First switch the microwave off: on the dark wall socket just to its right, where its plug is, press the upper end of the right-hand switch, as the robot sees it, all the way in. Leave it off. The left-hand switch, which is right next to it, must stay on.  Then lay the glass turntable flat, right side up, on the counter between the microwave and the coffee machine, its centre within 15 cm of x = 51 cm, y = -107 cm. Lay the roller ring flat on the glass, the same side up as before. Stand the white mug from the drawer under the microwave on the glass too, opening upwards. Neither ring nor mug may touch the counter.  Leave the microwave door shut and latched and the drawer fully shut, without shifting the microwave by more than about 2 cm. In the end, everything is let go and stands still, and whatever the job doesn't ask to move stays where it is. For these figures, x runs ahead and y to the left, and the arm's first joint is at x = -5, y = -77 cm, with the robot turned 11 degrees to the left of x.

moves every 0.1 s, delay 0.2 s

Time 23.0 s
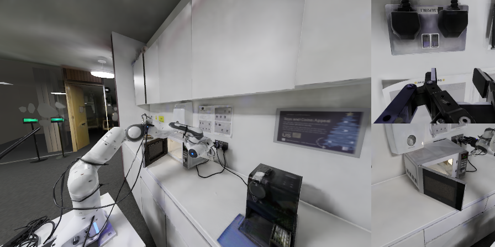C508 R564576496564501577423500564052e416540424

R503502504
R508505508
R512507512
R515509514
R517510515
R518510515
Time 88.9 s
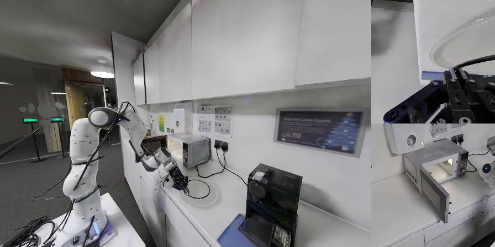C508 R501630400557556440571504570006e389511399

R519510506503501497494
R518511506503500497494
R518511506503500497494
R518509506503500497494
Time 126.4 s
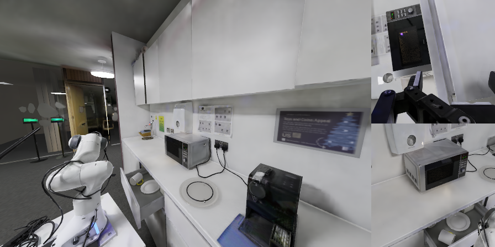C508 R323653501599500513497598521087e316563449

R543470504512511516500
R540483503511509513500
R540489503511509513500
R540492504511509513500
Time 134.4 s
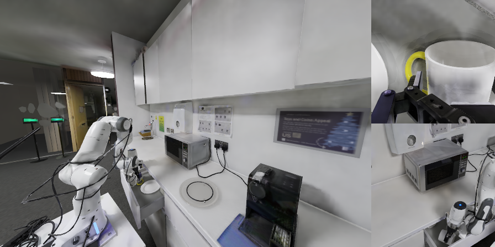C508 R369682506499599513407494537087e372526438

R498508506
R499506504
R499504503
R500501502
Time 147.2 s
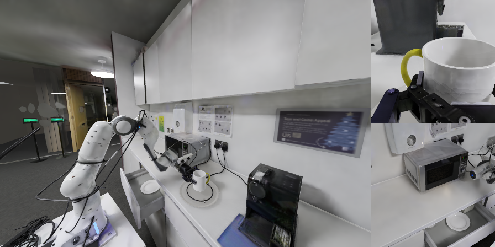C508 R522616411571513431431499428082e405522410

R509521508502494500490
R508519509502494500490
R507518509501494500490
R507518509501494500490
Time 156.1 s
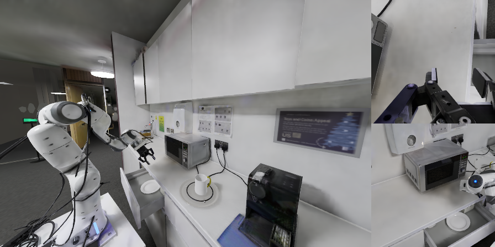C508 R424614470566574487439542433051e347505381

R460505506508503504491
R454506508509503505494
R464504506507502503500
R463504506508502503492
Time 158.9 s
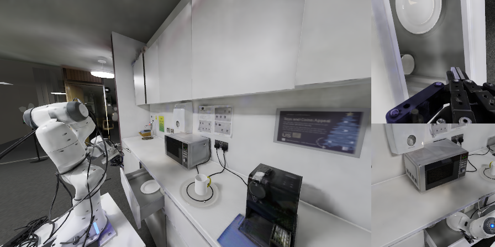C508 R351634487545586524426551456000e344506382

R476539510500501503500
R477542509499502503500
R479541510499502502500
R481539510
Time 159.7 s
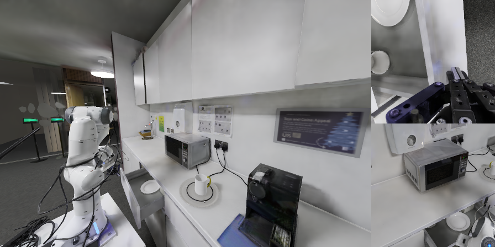C508 R339657488542587524425549456000e357510413

R492514509
R495512509
R496510509502502498500
R497508509502502498500
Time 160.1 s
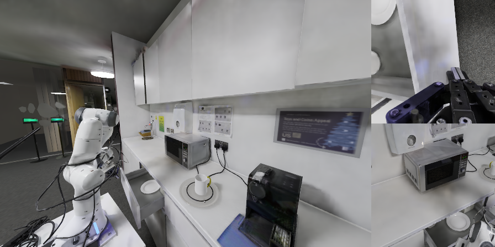C508 R336663488542588524424548456000e361513421

R497507509502501498500
R498507509502501498500
R499505509502501498500
R500502509502502498500
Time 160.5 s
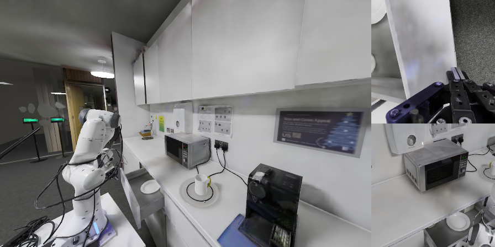C508 R335666488541588523424548456000e362515425

R501500510502502497500
R501498510502502497500
R501497509502501497500
R501497509502501498500
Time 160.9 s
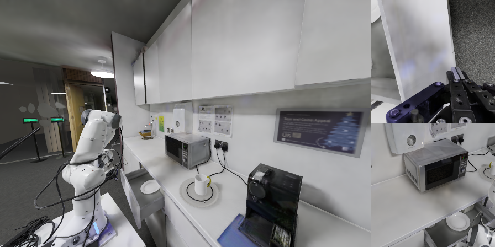C508 R334667488541588523424547456000e362516428

R501498507502501498500
R501499505
R501500502
hold
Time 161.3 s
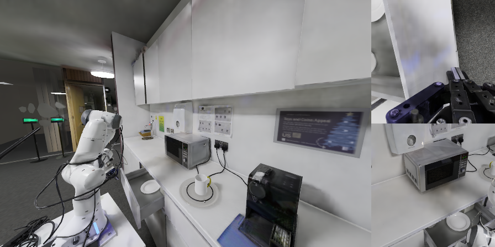C508 R335667490543587524424549457000e362517428

hold
hold
hold
R508499506501500499500
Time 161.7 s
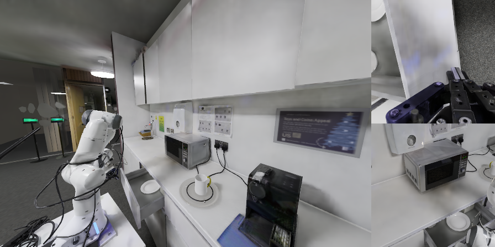C508 R335667490544587524425550458000e363517429

R516499512502500497500
R522499518503500496500
R524500520503500495500
R528501524503500494500
R532501527504500493500
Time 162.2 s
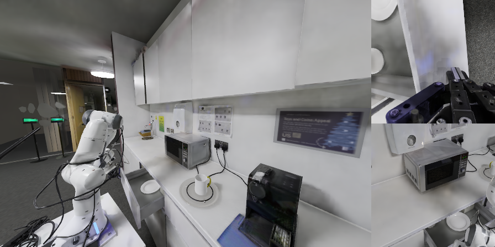C508 R339666494546585526426553459000e363518429

R530500525503501494500
R535499529504501493500
R538498531504501493500
R531498526503501494500
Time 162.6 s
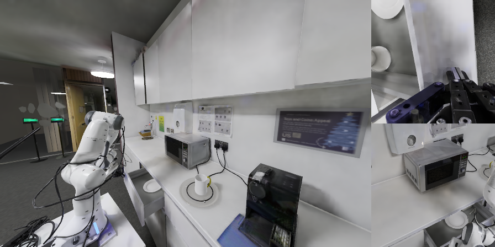C508 R346667499551581529429559460000e364519432

R534498528503501493500
R536498530504501492500
R530498524503500493500
R533498527504501493500
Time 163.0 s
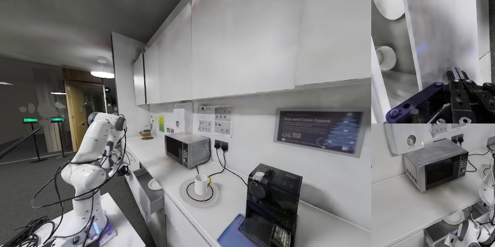C508 R355667506555577532433564462000e366521434

R536497530504501493500
R530497525503501494500
R532497526503501493500
R532497525503501493500
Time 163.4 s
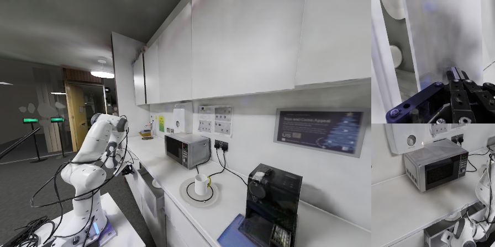C508 R363667513560572534437569465000e368524437

R530497524503500493500
R523498519503500495500
R521497517502500496500
R518497514502501496500
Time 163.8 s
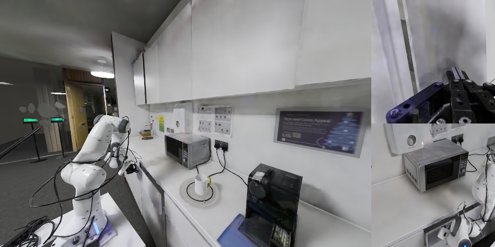C508 R370667519564568536440573467000e370526439

R516497513502501496500
R515497512502500496500
R514498511501500497500
R514498511
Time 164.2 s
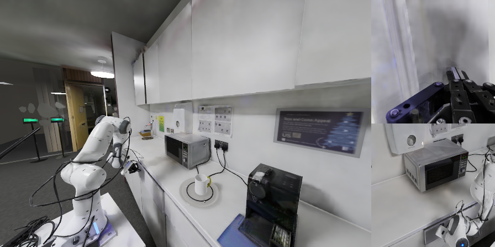C508 R375667523566565537443576468000e371528441

R513498510501500498500
R513498510501500497500
R512498509
R510498507
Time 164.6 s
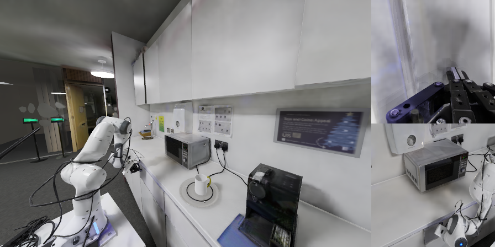C508 R378667525567564538444577469000e371529442

R508497506
R508497506
R508497506
R508497506
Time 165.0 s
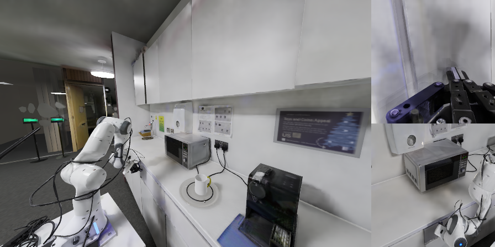C508 R378667525568563538445578469000e371529442

R508497506
R508497506
R508497506
R498492498
R488487489
R480479482501501499514
R472472473
R470456466499501499540
R471443462499501499535
R475432462499501499540
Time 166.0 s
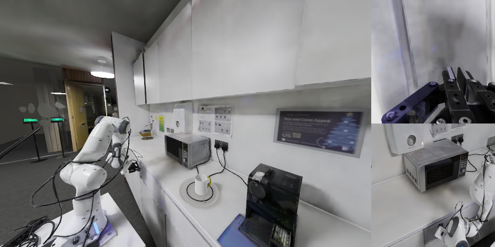C508 R372664524568562540446578470012e368527440

R480426462498500498540
R489444468498500498540
R496464474497499499540
R501484479496499500540
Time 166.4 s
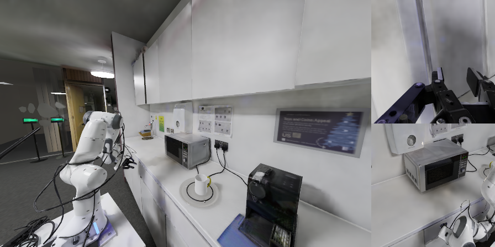C508 R363647518568561540445579472041e362517429

R503498483495500501533
R501502486495500502524
R500503488495500502516
R500501491497499502508
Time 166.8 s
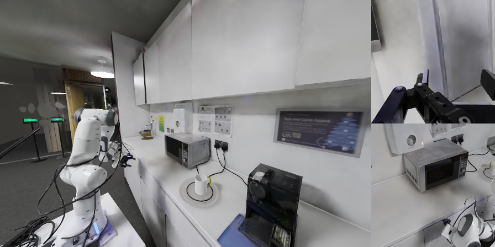C508 R363641515570559540447581473075e359513421

R501498495
R501497497
R500497498
R499498499
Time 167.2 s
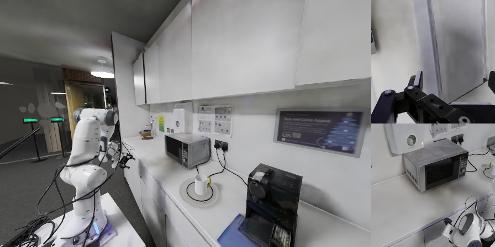C508 R363642513569562539446579470087e359512420

hold
hold
hold
R500502501
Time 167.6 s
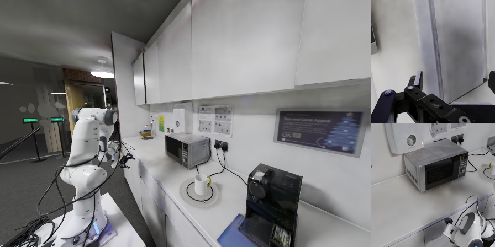C508 R363641512568562539446579470087e359512418

R500502501
R500502501
R500502501
R500502501
R500502501
R499501501
R499502501
R499501501
R499501501
R500501502
hold
R500500502
R500500502
R500499502
R500499502
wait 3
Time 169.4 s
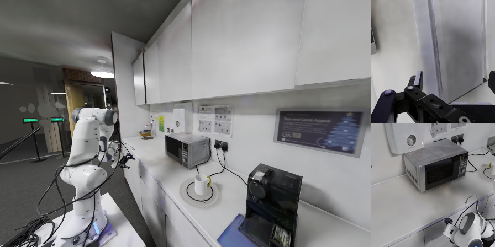C508 R363641513568562539446579470087e359512419

hold
hold
hold
hold
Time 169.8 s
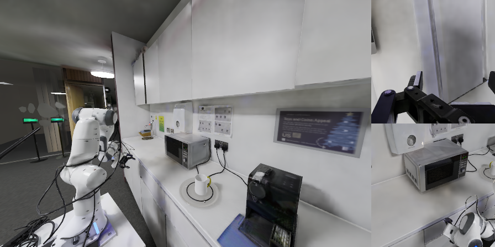C508 R363641513568562539446578470087e359512419

hold
hold
hold
hold
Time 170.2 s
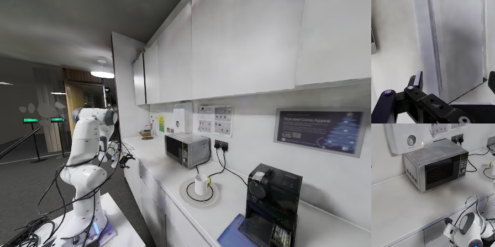C508 R363641513568562539446578470087e359512419

done
